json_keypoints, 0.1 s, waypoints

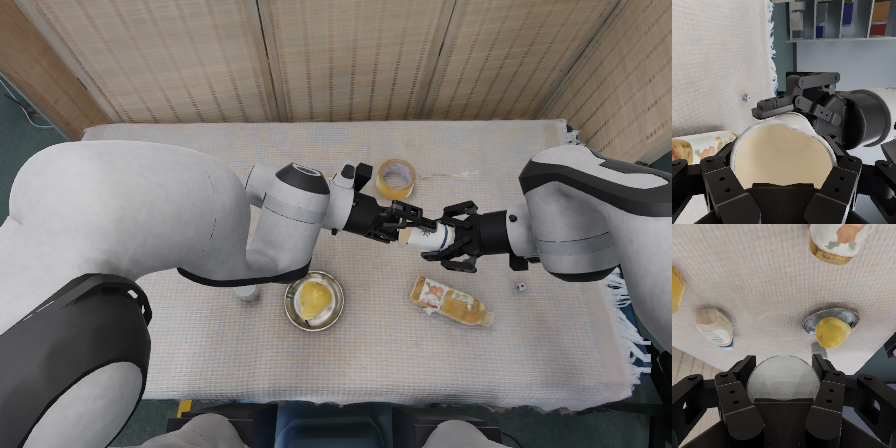R 398 -183 184, 10 76 -64, -99 14 1, 52. L 404 -158 210, -14 -94 -32, -3 -32 95, 66. Camera 134 -5 879, 39 1 -92, 3 -100 0
{"right": {"points": [385.8, -274.0, 260.7, 433.1, -187.6, 183.4, 362.2, -177.9, 183.9]}, "left": {"points": [420.8, -45.5, 248.1, 403.2, -171.7, 250.7, 405.7, -144.4, 169.1]}}

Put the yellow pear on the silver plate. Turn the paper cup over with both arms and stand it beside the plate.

{"right": {"points": [397.4, -278.4, 227.7, 444.2, -172.9, 179.0, 372.6, -165.7, 178.9]}, "left": {"points": [412.6, -57.3, 283.8, 400.2, -178.9, 247.8, 404.7, -128.6, 178.6]}}
